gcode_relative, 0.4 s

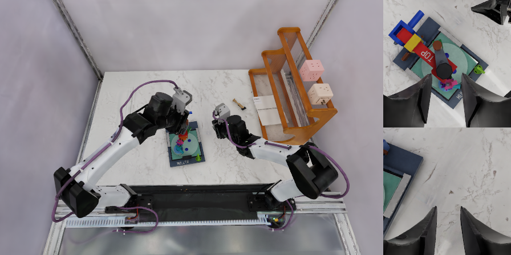R 336 -89 95, 79 43 -45, 52 -85 10, 28. L 269 75 234, 55 -53 -65, -67 -74 3, 36. Camera -167 28 953, 50 0 -87, -1 -100 -1

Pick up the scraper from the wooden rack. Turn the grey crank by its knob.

T1 G91 G1 X38.8 Y-24.2 Z-7.7 A-4.8 B3.1 C-0.5 S28.7
T2 G91 G1 X20.9 Y-12.0 Z0.5 A3.5 B3.5 C0.9 S36.4
